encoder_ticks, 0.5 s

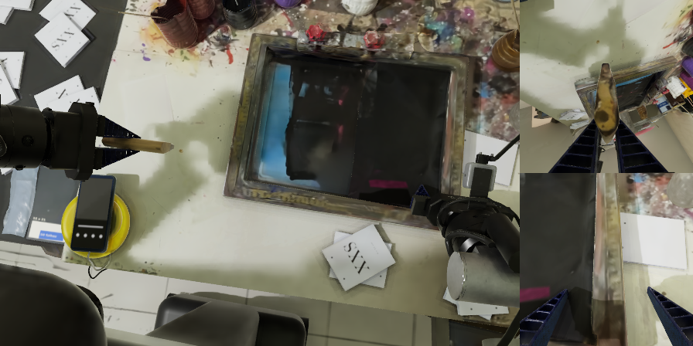R joints 10 -54 1 -98 -51 38 -87, 354 -458 37, 62 1 -78, 2 -100 0, 103. L joints -10 37 -1 -127 67 86 -29, 325 120 185, 25 -56 -79, 95 1 30, 21. Camera 175 -177 875, 19 10 -98, 16 -98 -7
2166,1436,2064,935,1466,2480,1056,103,1934,2473,2039,598,2812,3022,1716,21

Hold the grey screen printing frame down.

2145,1449,2081,969,1468,2465,1041,103,1934,2473,2039,598,2812,3022,1716,0
